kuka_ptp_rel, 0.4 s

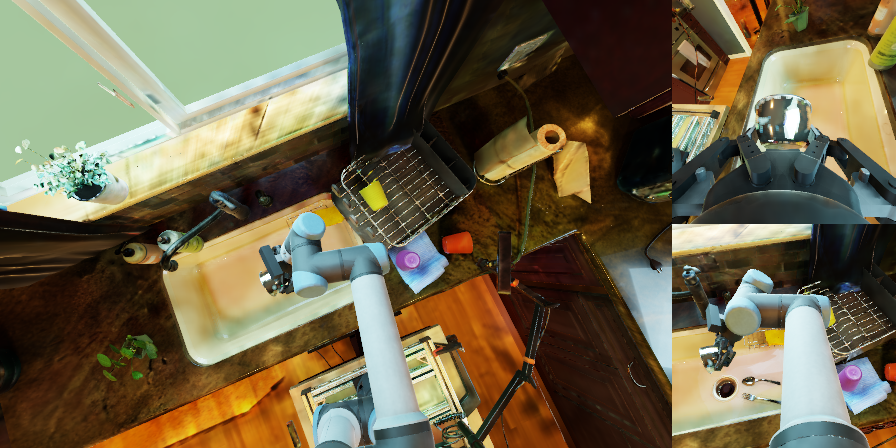R joints -193 -75 103 -90 -60 -113, 494 147 128, -27 58 -77, 96 12 -25, 73. Camera 462 -41 1032, 13 -5 -99, -40 -92 0

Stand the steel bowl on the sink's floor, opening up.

PTP_REL {A1 7.24, A2 9.21, A3 3.26, A4 -9.62, A5 11.40, A6 -8.27}
GRIP(33.4)
